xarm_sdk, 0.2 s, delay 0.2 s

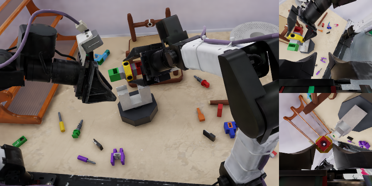R 305 -10 188, 38 71 -60, -66 -25 -71, 60. L 167 12 249, 32 -81 -50, -87 -46 18, 45. Camera -250 -196 701, 65 21 -73, 14 -98 -16
right.set_servo_cartesian([305.4, -10.2, 187.6, -130.1, 21.7, -45.6])
right.set_gripper_position(575)
left.set_servo_cartesian([167.2, 11.7, 249.2, 160.1, -58.2, -45.2])
left.set_gripper_position(428)

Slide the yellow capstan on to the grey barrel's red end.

right.set_servo_cartesian([298.9, -14.2, 165.6, -131.1, 21.0, -45.1])
right.set_gripper_position(446)
left.set_servo_cartesian([167.4, 11.8, 249.1, 160.1, -58.2, -45.2])
left.set_gripper_position(434)
